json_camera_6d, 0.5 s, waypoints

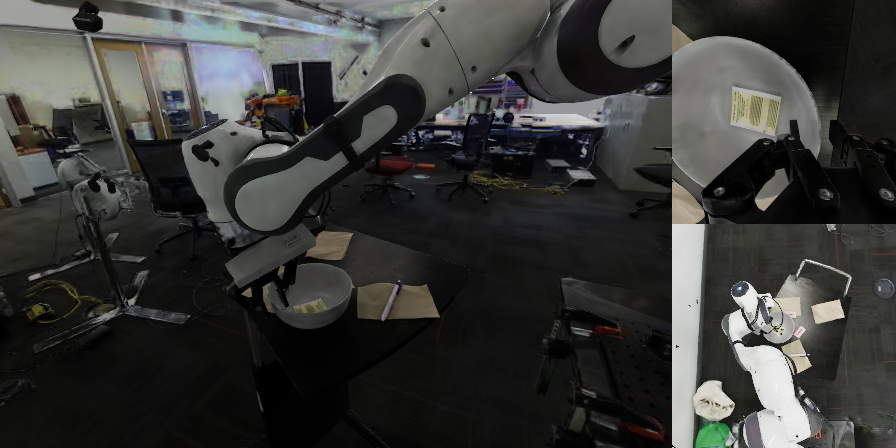R -117 157 626, 19 84 50, -80 43 -42, 37. Camera 455, -4 -91 -42
{"arm": {"position": [-0.117, 0.157, 0.626], "rotation": [0.566, 0.323, -0.758, -0.801, 0.431, -0.415], "gripper": 0.037}}

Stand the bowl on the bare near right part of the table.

{"arm": {"position": [-0.118, 0.158, 0.623], "rotation": [0.564, 0.324, -0.760, -0.803, 0.430, -0.413], "gripper": 0.032}}
